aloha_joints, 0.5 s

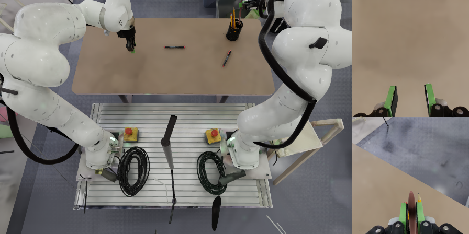R joints -2 7 -5 -115 73 141 -93, 702 -390 227, 61 53 -59, 61 -79 -8, 9. L joints -35 -3 14 -127 1 126 -111, 487 222 119, 0 0 -100, 100 0 0, 36. Camera -254 -18 960, 36 0 -93, 0 -100 0
[-0.606, -0.044, 0.243, -2.223, 0.024, 2.194, -1.931, 0.45, -0.031, 0.118, -0.083, -2.011, 1.272, 2.454, -1.623, 0.12]

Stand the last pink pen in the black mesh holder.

[-0.593, -0.089, 0.252, -2.257, 0.045, 2.186, -1.920, 0.44, -0.055, 0.165, -0.079, -1.963, 1.364, 2.377, -1.797, 0.00]
